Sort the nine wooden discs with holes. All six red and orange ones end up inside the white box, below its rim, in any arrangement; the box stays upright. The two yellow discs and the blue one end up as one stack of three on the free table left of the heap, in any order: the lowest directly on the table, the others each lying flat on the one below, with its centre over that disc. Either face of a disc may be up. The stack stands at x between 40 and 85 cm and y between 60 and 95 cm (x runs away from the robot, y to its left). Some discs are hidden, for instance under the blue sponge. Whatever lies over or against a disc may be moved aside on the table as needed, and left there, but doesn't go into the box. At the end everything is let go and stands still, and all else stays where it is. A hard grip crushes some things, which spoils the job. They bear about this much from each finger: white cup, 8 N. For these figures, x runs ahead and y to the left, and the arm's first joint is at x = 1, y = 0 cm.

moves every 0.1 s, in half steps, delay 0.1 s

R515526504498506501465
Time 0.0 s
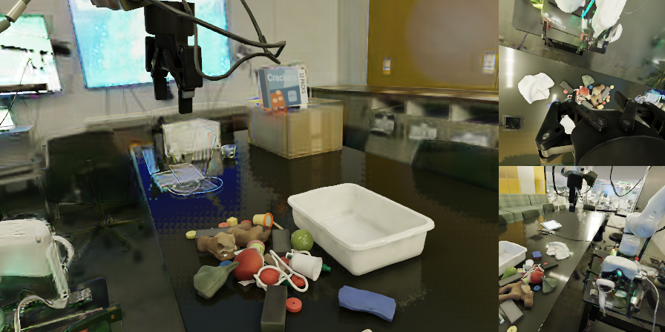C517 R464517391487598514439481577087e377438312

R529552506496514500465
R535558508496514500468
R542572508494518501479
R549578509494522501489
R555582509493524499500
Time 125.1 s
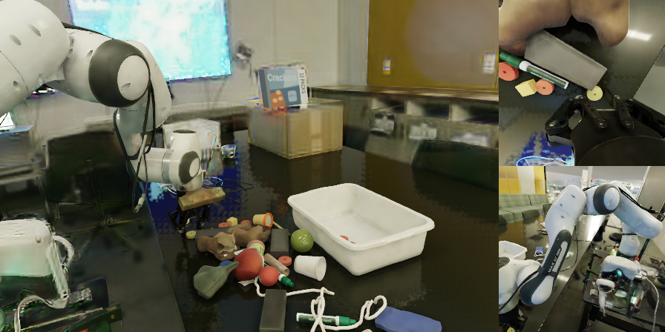C517 R442631491493599509416499445045e430495393

R503504505499500498461
R501504502499502498466
R502504499497502499466
R501504497498502501466
R501504497
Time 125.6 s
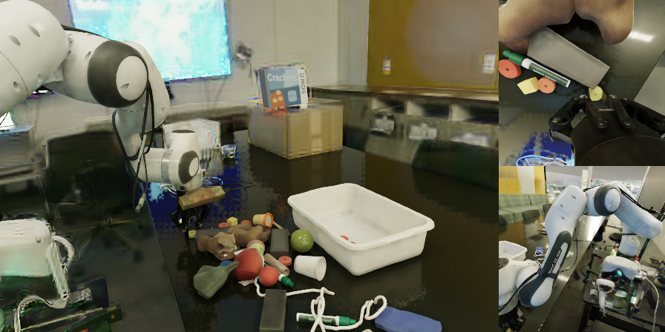C517 R443631492494599509417500445034e429496393

R500504496
R499504494
R499504494
R496488497
R494472501
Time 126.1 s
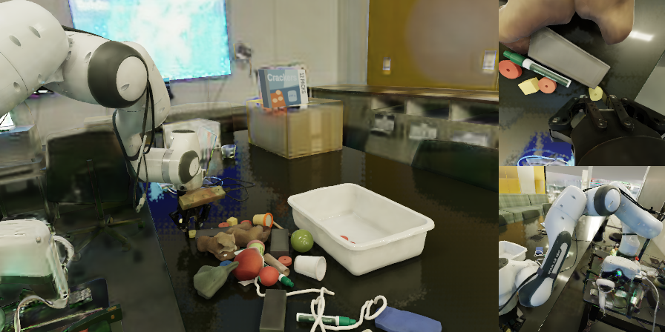C517 R443631492494599509416500445034e429496393

R488436508
R483402515
R485406514
R487420506
R489446496
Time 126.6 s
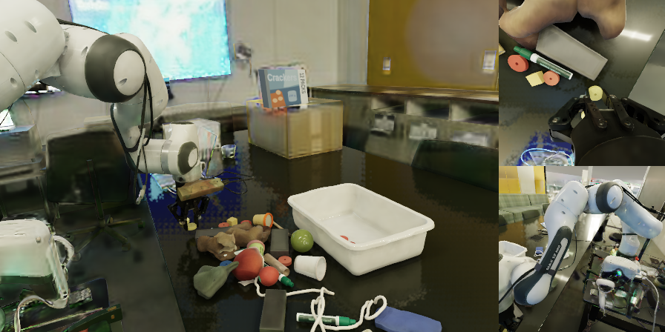C517 R442624495494599509416500446034e429493393

R491468491
R490476489
R488478490
R490476489
R491478491
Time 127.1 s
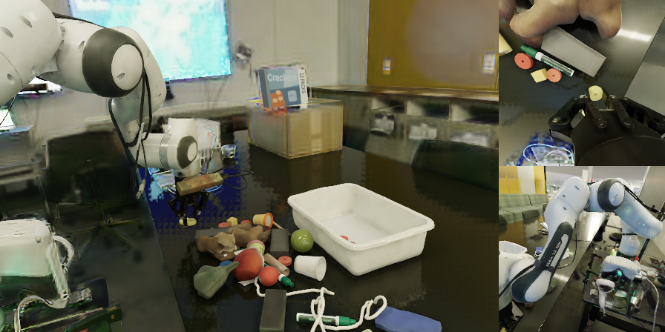C517 R442621495495599508416500445034e428491392

R494484492
R497492495
hold
hold
R501504502
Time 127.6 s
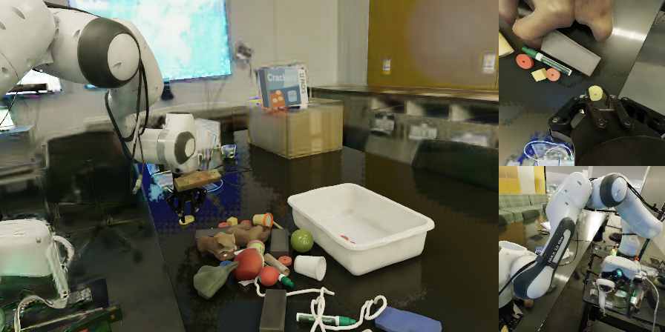C517 R441618493494599508416500446034e428488391

R500504504
R501502506
R501502506
R501502506
R501504506
R501504506
R501504506
R493504528502510499490
R485504547502522499490
R477508571499534498490
R470512588498544496490
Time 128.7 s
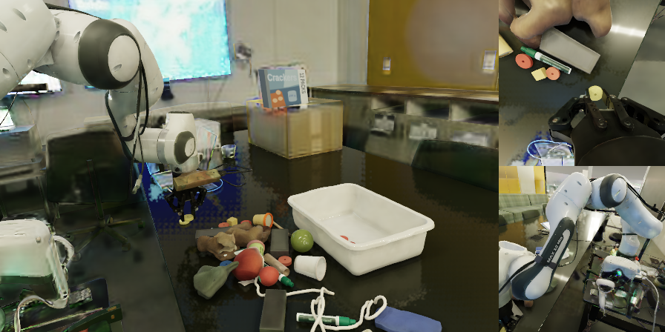C517 R440617496493599509413499450034e427489392

R469520595498548496490
R472524594498546496490
R482526578498538496490
R492532566498530496490
R499536554500526496490
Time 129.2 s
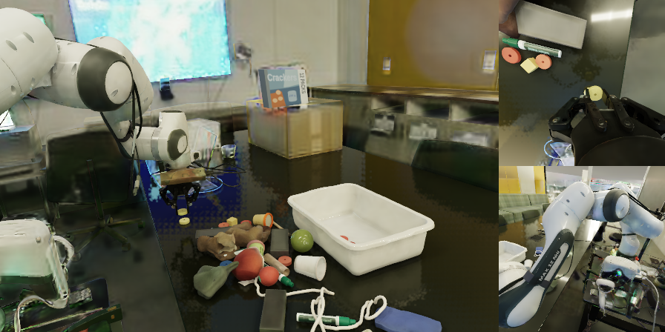C517 R432618510495599510404498473034e420499398

R502536546500522496490
R503534538500518496490
R501528533499516494490
R502520526499512494490
R502518517497508495490
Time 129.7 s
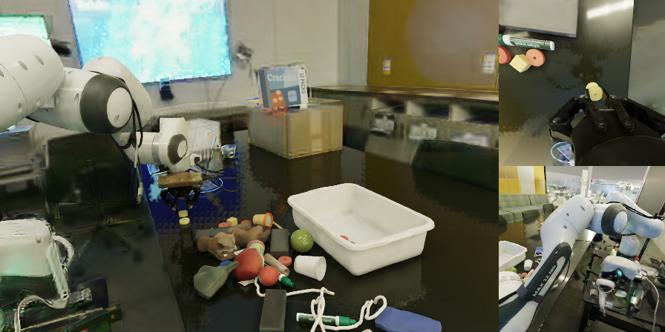C517 R432623515496599511401498483034e417509401

R503520510498506496490
R504522505498504496490
R504524503500504496490
R504520503500504496490
R504514505500504496490
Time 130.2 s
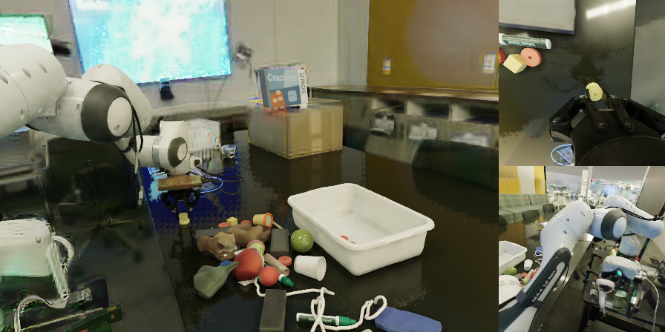C517 R431626516496599510401498484034e416513401

R505510506500504496490
R504506509502504495490
R504506507502504495490
R504506507500504496490
R504506507
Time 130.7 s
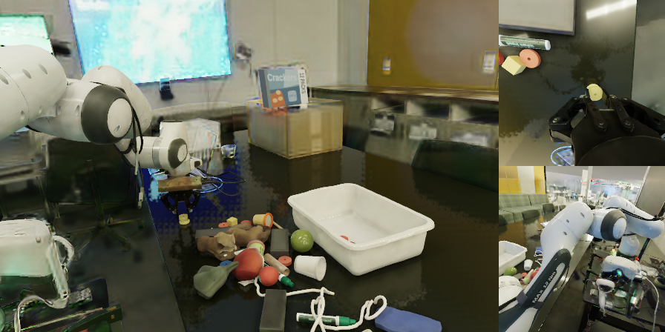C517 R431627516497599510401498485034e416514401

R502506508
R502504504
hold
hold
hold
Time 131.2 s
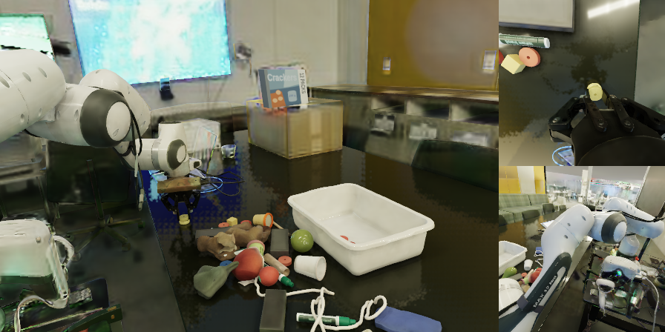C517 R432628517498599511401500486034e415516402

hold
R498498496
R498500496
R498500496
hold
hold
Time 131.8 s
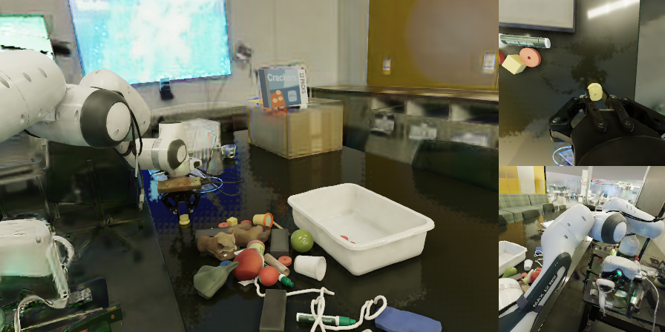C517 R432628517498599510401500486034e415516402

hold
hold
R499498498500500500519
R500498500500500500519
R500498500500500500519
R500498500500500500512
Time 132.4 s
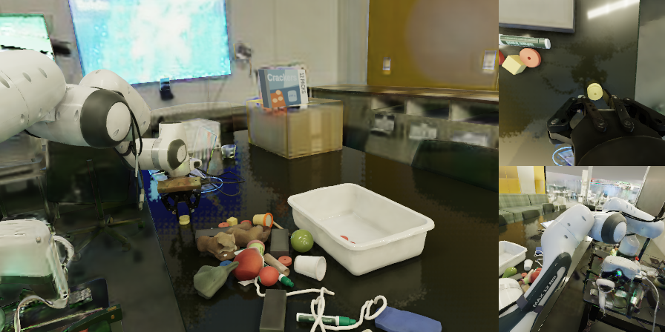C517 R432628517498599510401500486046e415516402

hold
hold
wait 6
R514474491500506500500
R527448482500514500500
R551436473498528501500
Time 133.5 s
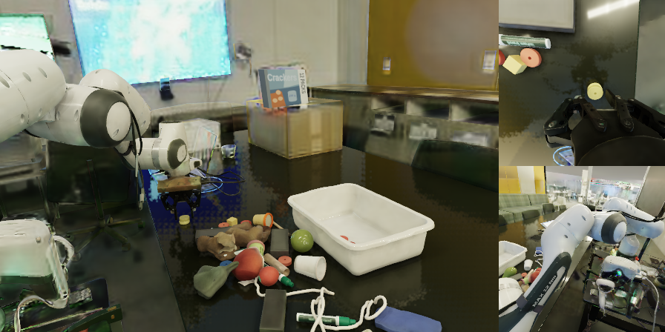C517 R432627517499599510401500487053e415515402

R569434460496538502500
R558454459496530500500
R560466453494534501500
R560476451494538501500
R569478449494544501500
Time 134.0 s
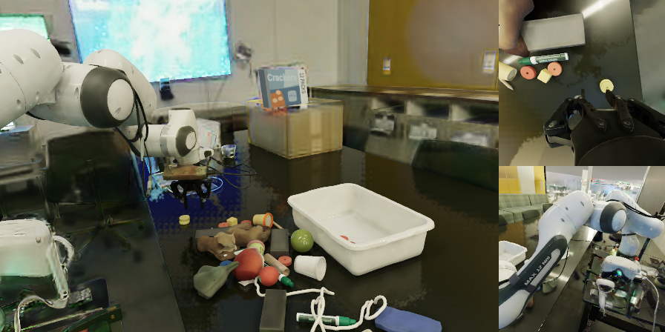C517 R444617514500599510400499507053e419506400

R577478447494546501500
R557482457496534500500
R551484459496532500500
R542486464496530500500
R541488465496528500500
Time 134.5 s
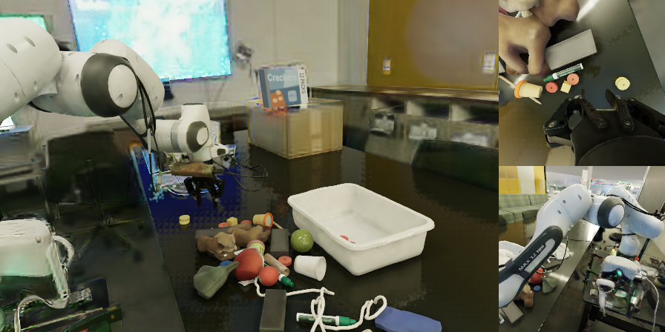C517 R456614509502600508405499530053e422502398

R533490471497522499500
R529490473497520499480
R525490474497518499479
R522492476498516501483
R521492474498514501493
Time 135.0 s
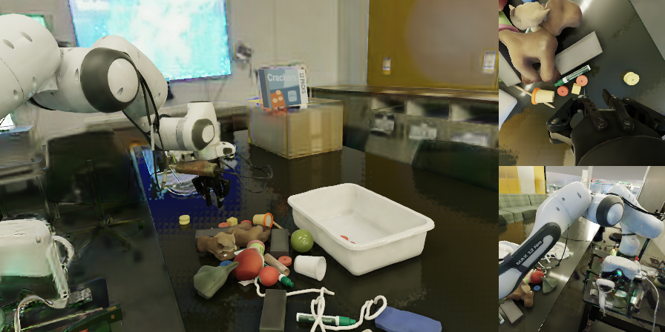C517 R462612506503600507410500543036e423501397

R519492475498512501500
R519492475497512499500
R520492477497512499500
R515494480498510501500
R508496480496508502500
